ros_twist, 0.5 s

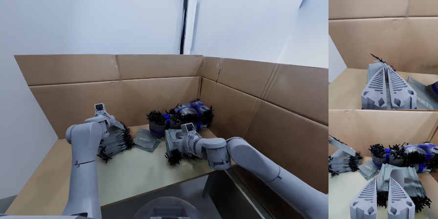R 383 -41 202, 75 29 -59, 36 -93 -1, 44. L 495 404 275, 82 35 -45, 39 -92 0, 8. Base. Camera -115 26 705, 86 1 -51, 1 -100 0

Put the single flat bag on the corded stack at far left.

right_twist: {linear: {x: 0.000, y: 0.000, z: 0.000}, angular: {x: 0.00, y: 0.00, z: 0.00}}
right_gripper: {position: 0.045}
left_twist: {linear: {x: 0.015, y: 0.040, z: -0.026}, angular: {x: -0.04, y: 0.06, z: 0.00}}
left_gripper: {position: 0.000}
cmd_vel: {linear: {x: 0.000, y: 0.000}, angular: {z: 0.000}}
